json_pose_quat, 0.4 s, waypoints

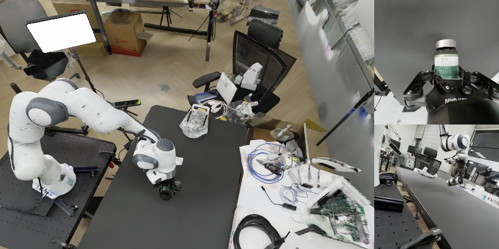R 579 63 97, 1 -24 -97, 100 6 0, 64. Camera 770 -262 1188, -14 56 -81, 97 24 -1
{"arm": {"position": [0.579, 0.063, 0.097], "rotation": [0.088, 0.680, 0.723, -0.083], "gripper": 0.064}}

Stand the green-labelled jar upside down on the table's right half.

{"arm": {"position": [0.576, -0.021, 0.107], "rotation": [0.279, 0.637, 0.667, -0.268], "gripper": 0.040}}
